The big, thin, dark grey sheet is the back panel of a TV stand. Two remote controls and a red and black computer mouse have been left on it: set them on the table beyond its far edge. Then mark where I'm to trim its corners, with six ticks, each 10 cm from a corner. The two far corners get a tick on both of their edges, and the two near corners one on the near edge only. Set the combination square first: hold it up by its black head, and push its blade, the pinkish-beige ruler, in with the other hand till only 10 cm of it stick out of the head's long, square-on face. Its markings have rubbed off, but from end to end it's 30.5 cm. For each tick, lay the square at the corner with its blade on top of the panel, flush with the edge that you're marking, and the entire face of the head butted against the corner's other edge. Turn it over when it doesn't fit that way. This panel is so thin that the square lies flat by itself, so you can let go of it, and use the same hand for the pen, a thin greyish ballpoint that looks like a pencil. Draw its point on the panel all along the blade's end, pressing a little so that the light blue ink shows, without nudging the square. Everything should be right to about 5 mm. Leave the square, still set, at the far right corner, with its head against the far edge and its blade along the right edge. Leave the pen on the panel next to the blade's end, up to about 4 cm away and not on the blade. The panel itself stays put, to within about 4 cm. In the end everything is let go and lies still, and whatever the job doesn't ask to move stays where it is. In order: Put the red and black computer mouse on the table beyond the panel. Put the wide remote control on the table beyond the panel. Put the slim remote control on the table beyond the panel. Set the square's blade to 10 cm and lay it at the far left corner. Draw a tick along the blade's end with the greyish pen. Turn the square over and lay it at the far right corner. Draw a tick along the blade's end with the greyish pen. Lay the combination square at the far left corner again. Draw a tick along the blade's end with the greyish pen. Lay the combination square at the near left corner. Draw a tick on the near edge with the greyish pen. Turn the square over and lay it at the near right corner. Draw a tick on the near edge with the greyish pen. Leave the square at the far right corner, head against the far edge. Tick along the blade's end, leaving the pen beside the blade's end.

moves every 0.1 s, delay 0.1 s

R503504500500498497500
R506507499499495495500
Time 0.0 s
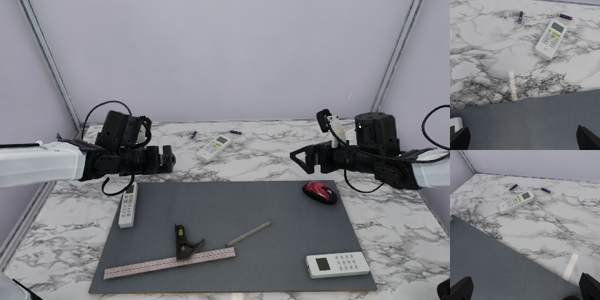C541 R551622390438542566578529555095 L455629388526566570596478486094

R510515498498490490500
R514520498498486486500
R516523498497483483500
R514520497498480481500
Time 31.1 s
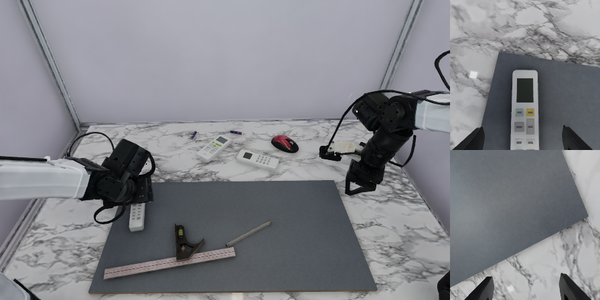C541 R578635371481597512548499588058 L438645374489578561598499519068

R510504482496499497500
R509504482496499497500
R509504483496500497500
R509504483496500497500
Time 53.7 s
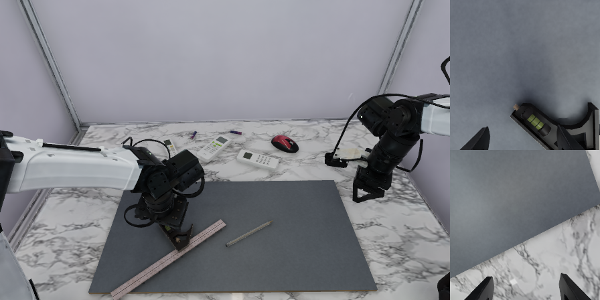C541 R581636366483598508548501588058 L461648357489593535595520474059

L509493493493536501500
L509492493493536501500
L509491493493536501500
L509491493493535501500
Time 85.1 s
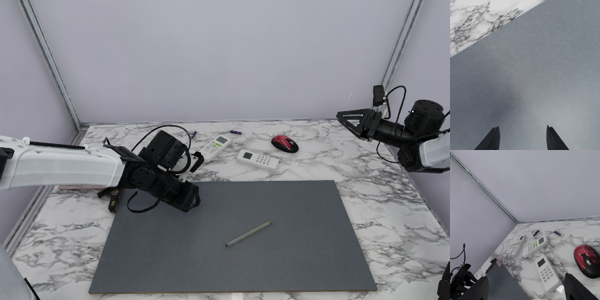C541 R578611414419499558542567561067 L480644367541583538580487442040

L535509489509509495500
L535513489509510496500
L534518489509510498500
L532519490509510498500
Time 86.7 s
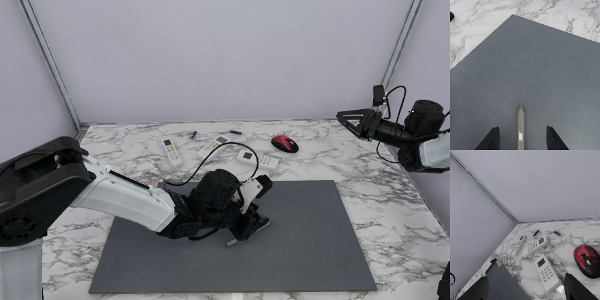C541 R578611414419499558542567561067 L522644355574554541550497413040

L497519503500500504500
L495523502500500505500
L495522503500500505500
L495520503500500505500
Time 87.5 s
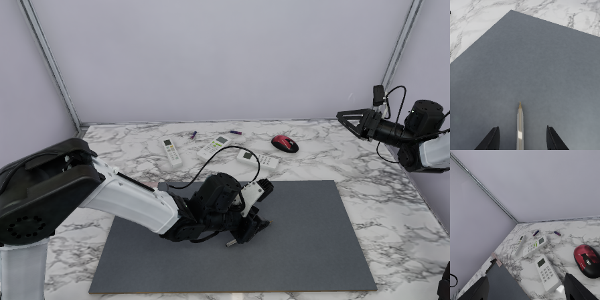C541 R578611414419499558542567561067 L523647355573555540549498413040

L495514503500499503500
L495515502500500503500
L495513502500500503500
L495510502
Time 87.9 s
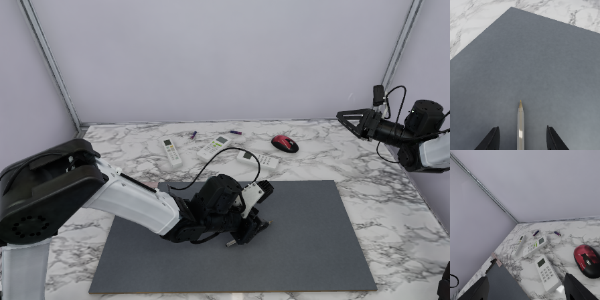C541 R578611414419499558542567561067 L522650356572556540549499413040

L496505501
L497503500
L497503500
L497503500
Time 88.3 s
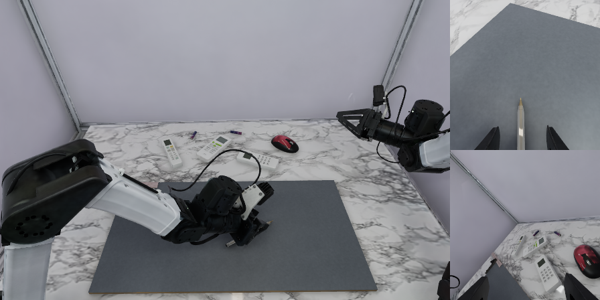C541 R578611414419499558542567561067 L522650356572556540549500413040

L497503500
L497503500
L498503500
L498502500
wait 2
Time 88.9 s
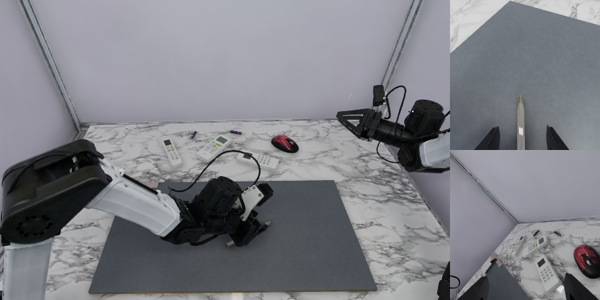C541 R578611414419499558542567561067 L522651355572557540549500413040

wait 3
L500503501
L499506502500499500500
L499511502
L498514502500498500500
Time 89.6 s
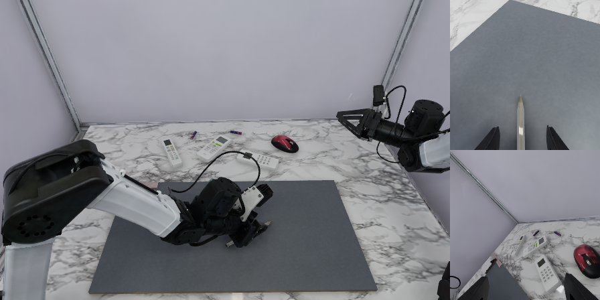C541 R578611414419499558542567561067 L522652355572557540549500413040

L498513502
L499508503
L501505503
L501504503
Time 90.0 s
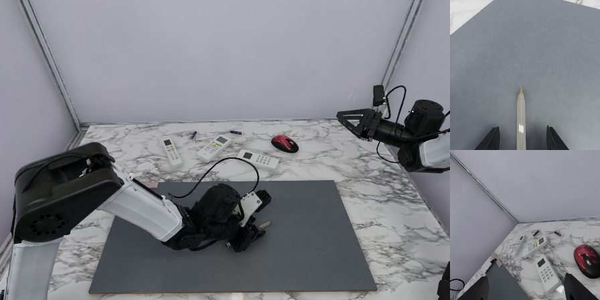C541 R578611414419499558542567561067 L521656355571558540549500413040

L501506502
L500507502
L500506502
L500503502
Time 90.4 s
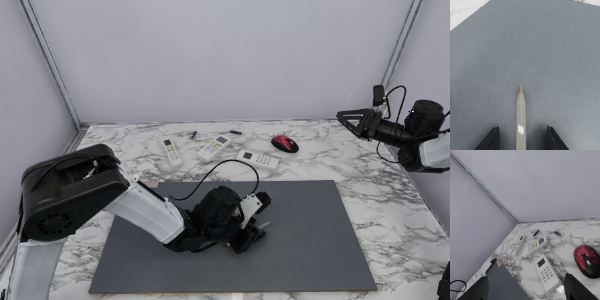C541 R578611414419499558542567561067 L521659355571557540549500413040

hold
hold
hold
hold
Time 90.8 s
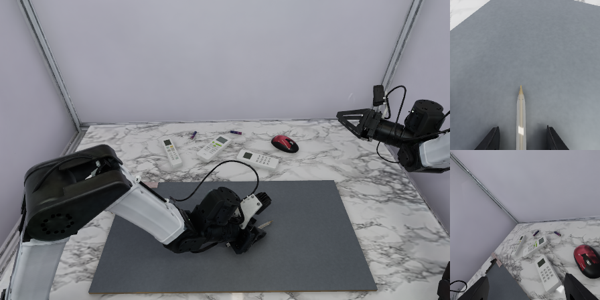C541 R578611414419499558542567561067 L521659356571557541550501413040

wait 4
L500501499499499500460
L500501499499499500460
L500495499499500501476
L500488499499500501493
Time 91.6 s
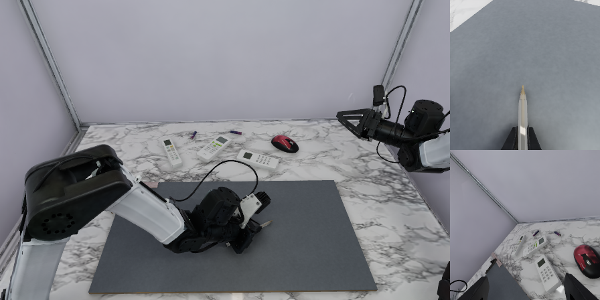C541 R578611414419499558542567561067 L521659356571556542550500414007

L492481503497497501493
L483474508495493502493
L471473515492487503493
L462474519491483502493
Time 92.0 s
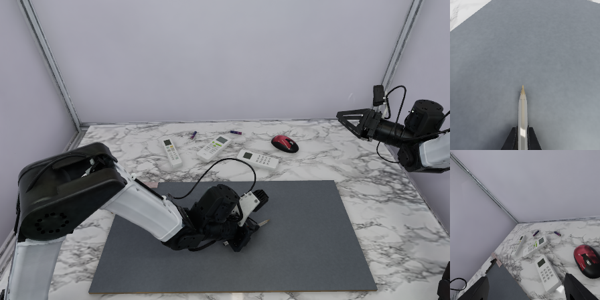C541 R578611414419499558542567561067 L519657357569559542553499415007

L467482515491485502493
L463490513489484504493
L461492513488483504493
L467491510490485504493
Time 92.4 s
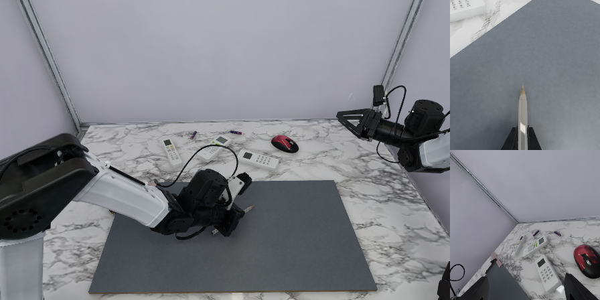C541 R578611414419499558542567561067 L509653363560564548566493425007

L464486513490483503493
L462487513489482503493
L467488511490485503493
L465485514490483503493
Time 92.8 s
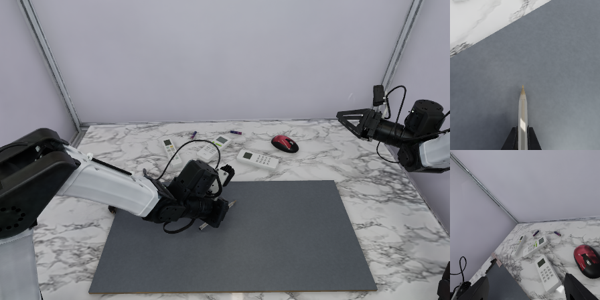C541 R578611414419499558542567561067 L496653369548572550580488441007

L465482515489482502493
L472480514491484501493
L469478516491483501493
L466478516490482502493
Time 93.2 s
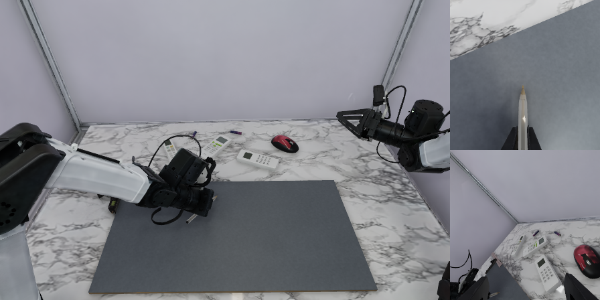C541 R578611414419499558542567561067 L487652373538578550588486455007

L472480512492485502493
L467480514491483502493
L465480512490482503493
L470480510491485502493
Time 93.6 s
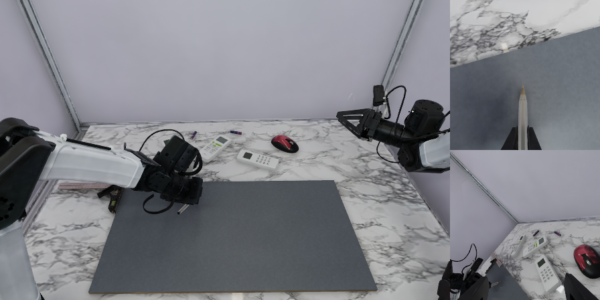C541 R578611414419499558542567561067 L477651378527584547595484474007

L466480513491483503493
L463483511489483504493
L468485509490485504493
L464487511489484504493
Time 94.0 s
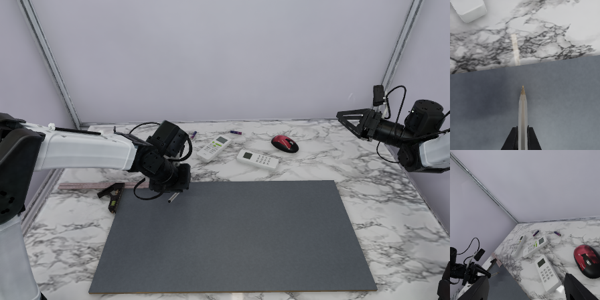C541 R578611414419499558542567561067 L467645385518587545598483492007

L462494508487483505493
L465497505487485505493
L466499504487486505493
L471499501488488504493
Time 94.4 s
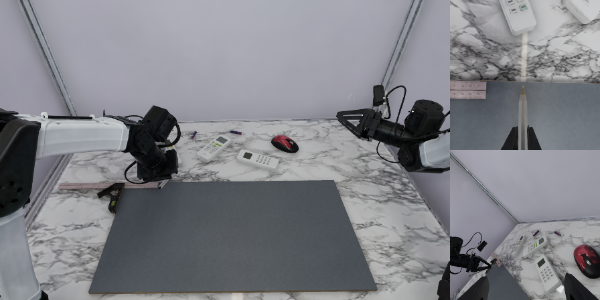C541 R578611414419499558542567561067 L457644390509591539598486510007

L474500501489489504493
L479499500491491503493
L487502496493494503493
L495504494494496502493
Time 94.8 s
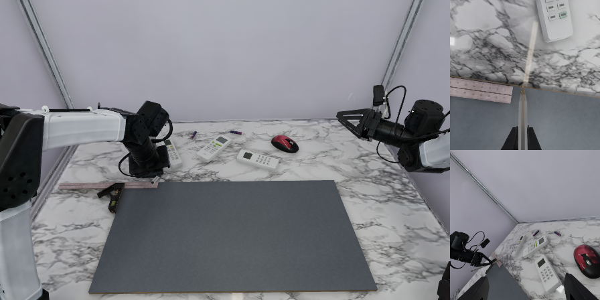C541 R578611414419499558542567561067 L451646392504594534597488520007

L499506494495498502493
L500506495496498502493
L500503495497499502493
L502501495
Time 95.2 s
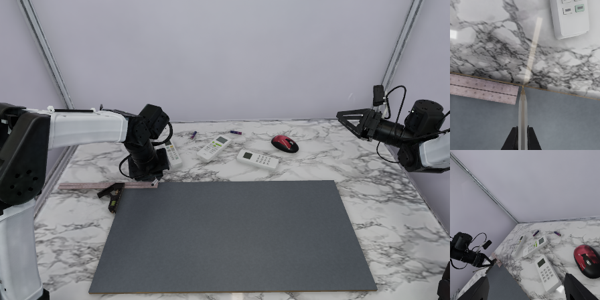C541 R578611414419499558542567561067 L450649391503595531597490523007

L504502495
L505502495
L504502495
L503501495
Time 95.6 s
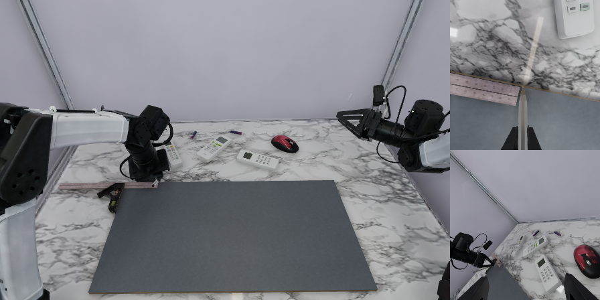C541 R578611414419499558542567561067 L450650391502595530596490525007

L503499495
L503499495
L503499495
L503499495
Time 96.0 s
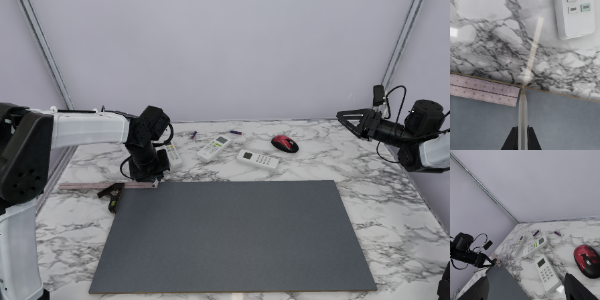C541 R578611414419499558542567561067 L450650391502595530596490525007

L502499495
L500499496
L499499497
L499499499
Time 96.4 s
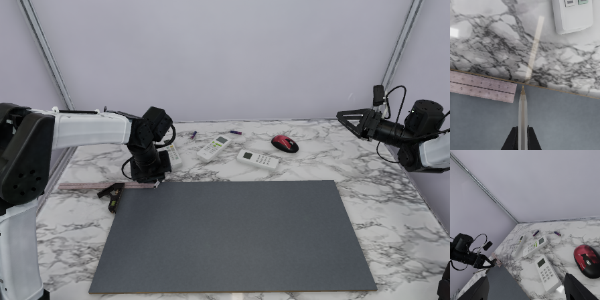C541 R578611414419499558542567561067 L451650390501596529597492524007

hold
L500498501
L500498502
L501498502
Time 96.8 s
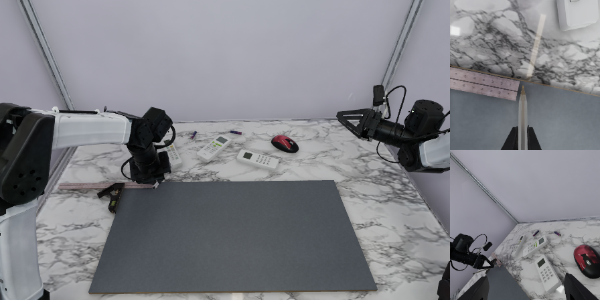C541 R578611414419499558542567561067 L451650389501596529597492524007

L501498502
L501498502
L500498502
L500499502
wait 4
L500501500
L500503500
L500506499499500500493
L500509499498500501493
L500509499
L500510498
L499507499498500501493
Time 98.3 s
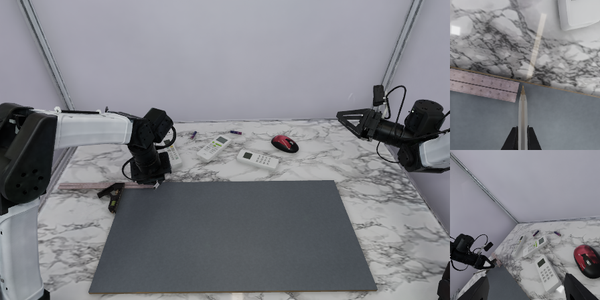C541 R578611414419499558542567561067 L451652389500596527597493524007

L500505499
L500505500
L500504499
L499503499
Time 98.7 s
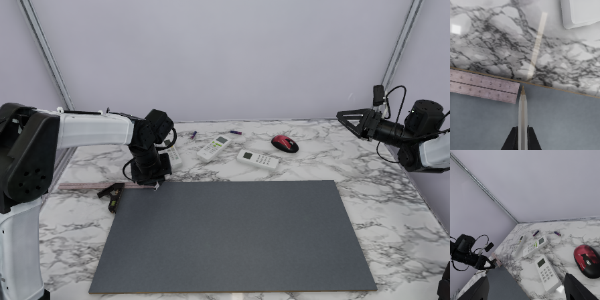C541 R578611414419499558542567561067 L451652390500596527597493524007

L499503499
L499503499
L499503499
L499503499
L499503499
L500503499
L500502499
L500502499
L499502499
L499502498
L500502497500499500493
L500502493
L499502491
L499502487
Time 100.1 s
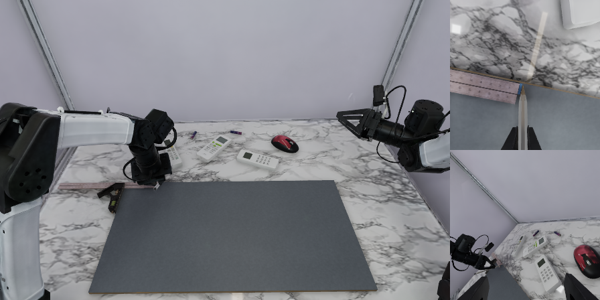C541 R578611414419499558542567561067 L451652390499596527597494525007

L499502485
L499502484
L499502482
L499501479497500499493
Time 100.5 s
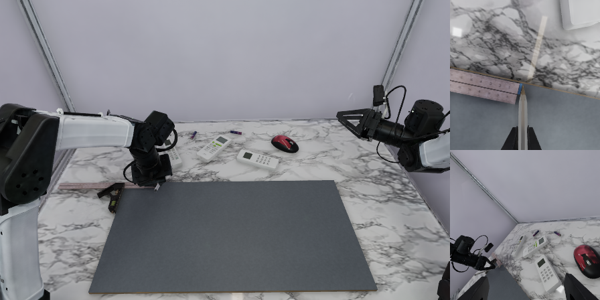C541 R578611414419499558542567561067 L451652389499595530597493525007

L499501479496500499493
L499501479496500499493
L499500480496500499493
L499500480495501499493
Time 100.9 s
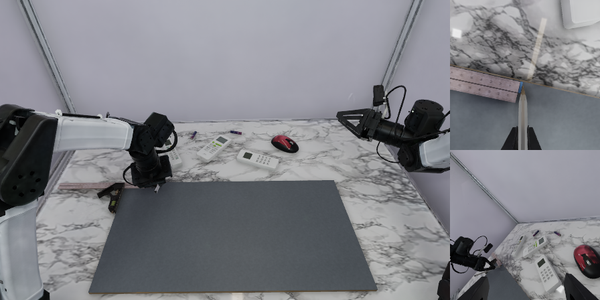C541 R578611414419499558542567561067 L451653389499595531596492526007

L499500480495501499493
L499500480495501499493
L499500480495501500493
L499500481495501500493
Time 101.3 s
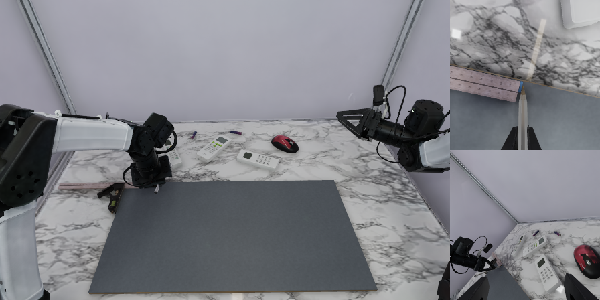C541 R578611414419499558542567561067 L451653389499595532596492526007

L499500481495501500493
L499500482495501500493
L498500486495500500493
L499500490496500500493
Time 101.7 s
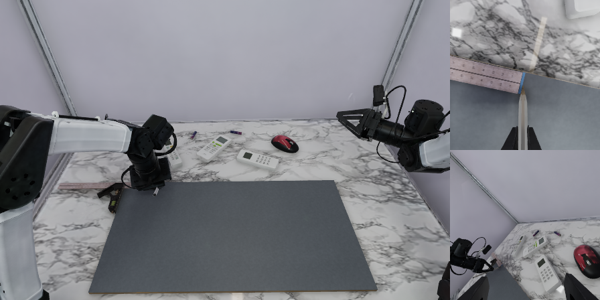C541 R578611414419499558542567561067 L451653385499595530597493525007

L500500496
hold
hold
hold
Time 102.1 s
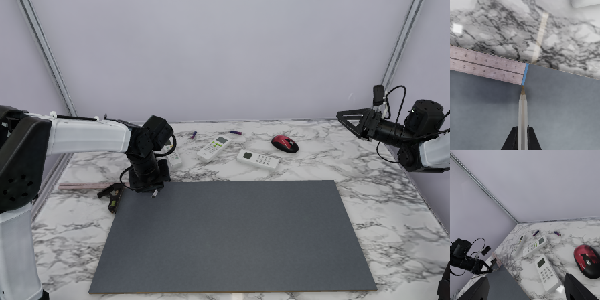C541 R578611414419499558542567561067 L451652384499596528596493525007

L501495501501503499493
L501489502503505499493
L502484503504507499493
L502479508507509499493
L503480512509507500493
L503482516510506499493
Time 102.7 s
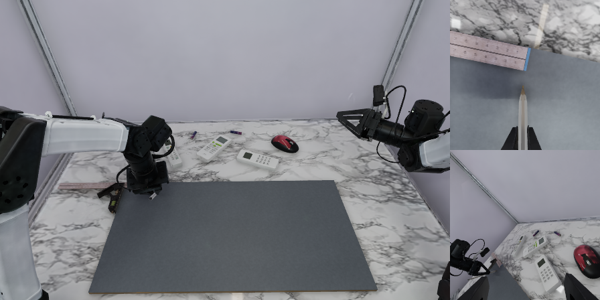C541 R578611414419499558542567561067 L450651380501597523597494522007

L514484516513503501493
L526484515517501502493
L539483514522499503493
L545481516526496504493
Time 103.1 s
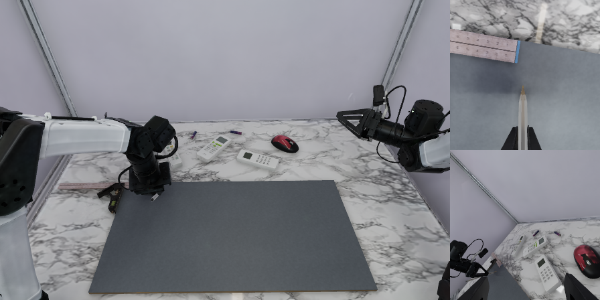C541 R578611414419499558542567561067 L454650378500597525598496517007

L546479521529493503493
L533480527526492501493
L534480529527490501493
L538481530528490501493
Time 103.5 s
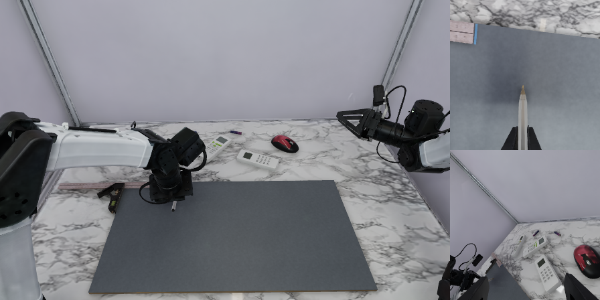C541 R578611414419499558542567561067 L467649373494592538599500516007

L547480529530490502493
L541480526526492500493
L541478526527492500493
L540477526528490500493
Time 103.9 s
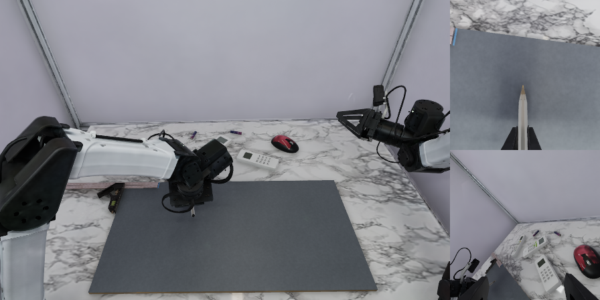C541 R578611414419499558542567561067 L479648373488586550598503518007

L546477524529490501493
L538480520525492501493
L535487516525492502493
L533491517526491502493
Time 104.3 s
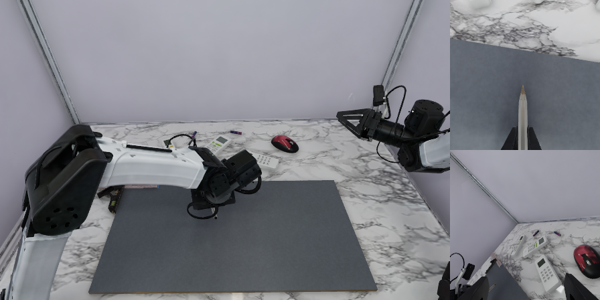C541 R578611414419499558542567561067 L490647373484578561598503521007

L536493518527491502493
L533496516525492500493
L527494515524493498493
L516493518520494496493
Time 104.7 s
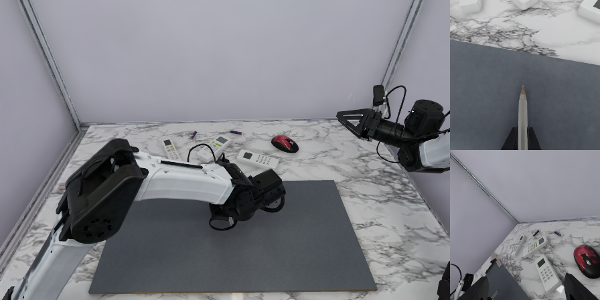C541 R578611414419499558542567561067 L499651373478568570597505525007

L511495520517495495493
L508497520515496495493
L509500519514496495493
L508499518513497496493
